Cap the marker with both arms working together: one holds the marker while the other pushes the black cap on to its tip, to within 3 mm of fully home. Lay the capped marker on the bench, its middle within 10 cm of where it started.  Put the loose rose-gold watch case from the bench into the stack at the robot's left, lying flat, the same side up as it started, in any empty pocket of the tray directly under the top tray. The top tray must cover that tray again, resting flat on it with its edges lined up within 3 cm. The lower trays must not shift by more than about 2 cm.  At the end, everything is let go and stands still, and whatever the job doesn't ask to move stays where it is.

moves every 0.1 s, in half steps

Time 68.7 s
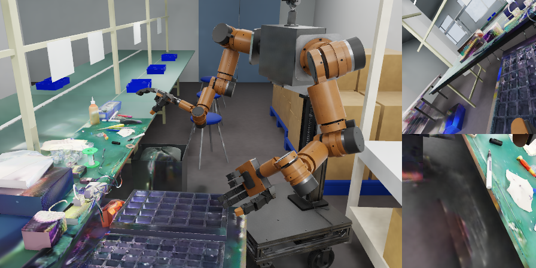C520 R426650783438571466546497411150e528621818 L531679547428537442440509580151e625625566 E500552

R507502498503500499500e503500503
R527510495508498494500e511502510
R555522494515496488500e523504519
R581532492520496484500e533506526
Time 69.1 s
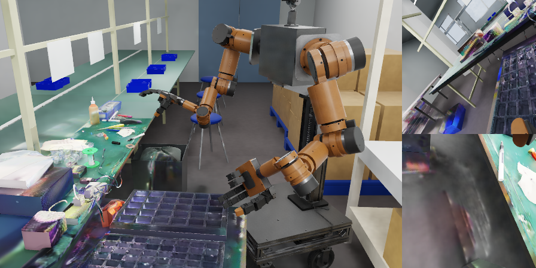C520 R435654782444578472547502412150e532622821 L531679547428537442440509580151e625625566 E500552

R604540492525494477500e540504531
R627546494527492471500e546504537
R642550501528490469500e550502539
R650550508531490466500e551498537
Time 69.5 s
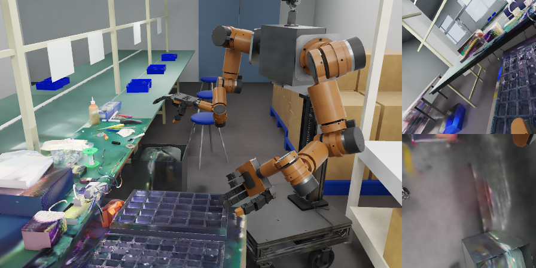C520 R463664782464593489553511416150e541622828 L531679546428537442440509580151e625625566 E500552

R653548515530488464500e551496535
R644538518525488466500e548494534
R626528523523492470500e539494526
R597520519519494477500e530494517
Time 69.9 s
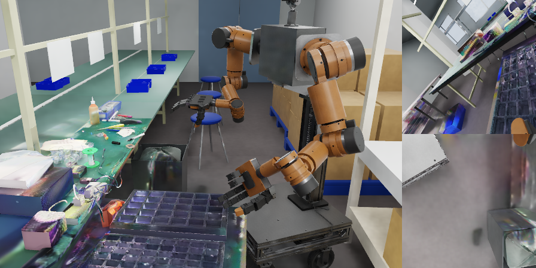C520 R493671787488599507561513422150e550621834 L531679547428537442440509580151e625625566 E500552

R558512510509494486500e517496512
R520504503e506498506
hold
hold
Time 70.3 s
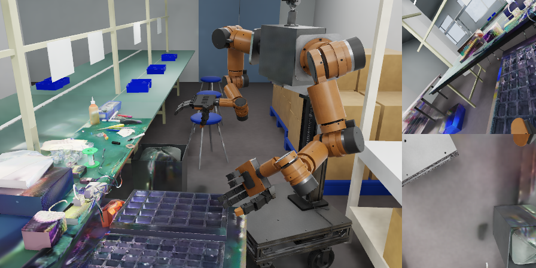C520 R498672788492599509564512424150e552621836 L531679547428537442440509580151e624625567 E500552

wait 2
B504498503
B509495506
B513493508
B516490509
B518489510
B519488512
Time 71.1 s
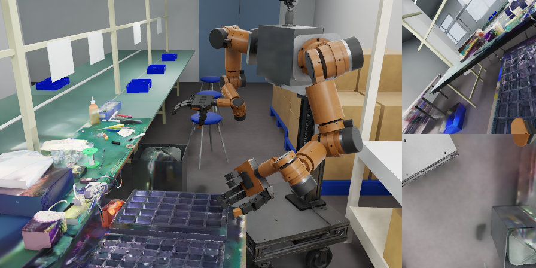C520 R493672787492599509564512424150e547621836 L529679546428537441440509579151e623625567 E500552

B519488512
B519488512
B519488512
B519488512
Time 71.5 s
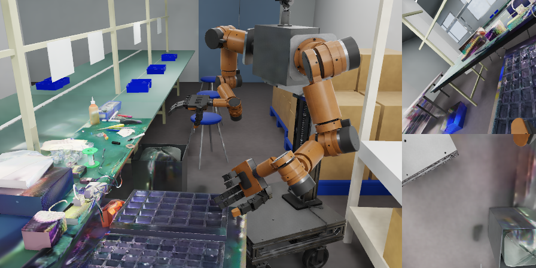C520 R487672786492599509566512426150e540621835 L527679545430537440438509578151e620625568 E500552

B519488513
B519488513
B519488513
B519488512
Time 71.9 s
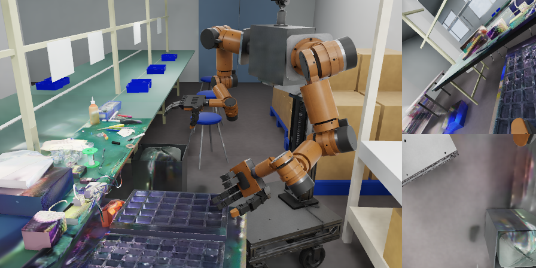C520 R481672784492599509567512427150e533621834 L526679544431537438437509577151e618625569 E500552

B519488512
B519489512
B520489512
B520488513
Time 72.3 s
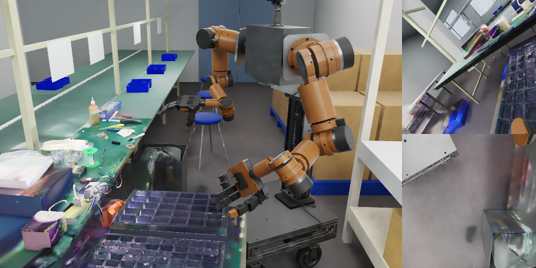C520 R474672782492599509569512428150e526621833 L524679543432537437435509576151e616625570 E500552

B519488513
B519488513
B519488513
B519488512
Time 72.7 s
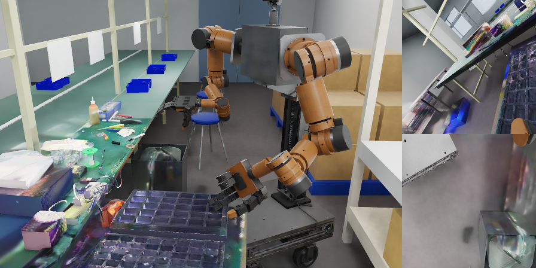C520 R468672780492599508570512430150e519621832 L523679542433537436434509574151e614625570 E500552

B519488512
B519488512
B519488512
B519488513
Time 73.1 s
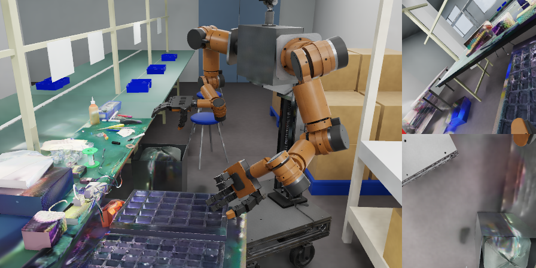C520 R462672778491599508571512431150e511621831 L521679541434537434432509573151e612625571 E500552

B519488513
B519488513
B519488513
B519488513
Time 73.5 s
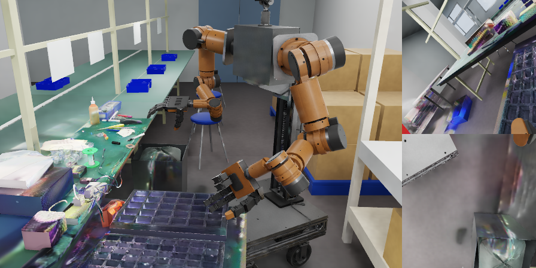C520 R456672775491599508573512432150e504621830 L519679540436537433431509572151e610625572 E500552

B519488512
B519488512
B519488512
B519488512
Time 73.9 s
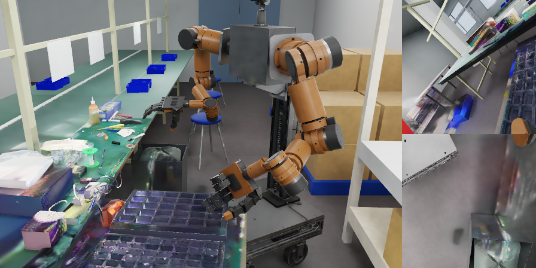C520 R450672773491599508574512434150e497621828 L518679539437537432429509570151e608625572 E500552

B519488513
B519488513
B519488513
B519488512
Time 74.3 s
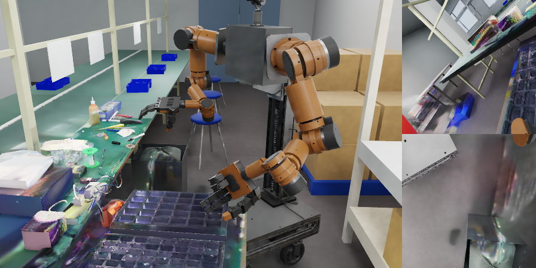C520 R444672770491599508575512435150e490621827 L517679538438537431428509569151e606625573 E500552

B519488512
B519488512
B519488512
B519488513
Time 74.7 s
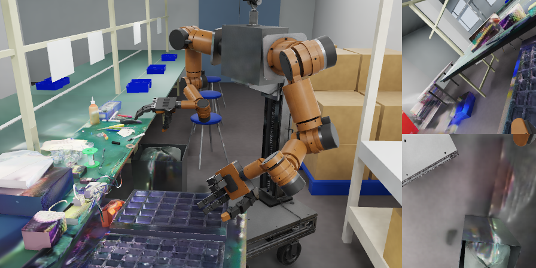C520 R438672768491599508577512437150e483621825 L515679537440537429427509567151e603625574 E500552

B519488513
B519488513
B519488513
B519487512
